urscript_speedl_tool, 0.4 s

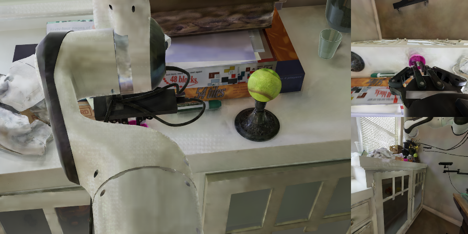R -84 727 633, -1 100 6, -99 0 -14, 18. Camera 770, 0 74 67, 100 0 0

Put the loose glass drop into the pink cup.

speedl(in_tool([0.001, 0.001, 0.005, 0.00, 0.00, 0.00]), a=5)
rq_move(255)
